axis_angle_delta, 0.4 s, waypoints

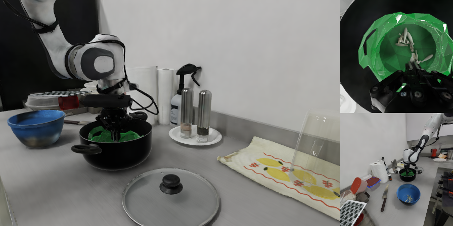R 592 26 64, 2 0 -100, -69 73 -1, 7. Camera 239 -596 368, 68 68 -29, 71 -70 2

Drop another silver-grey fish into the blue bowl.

position: -1.5 3.7 8.5; rotation: 0.25 0.86 -0.45 1.2; gripper: 0.0
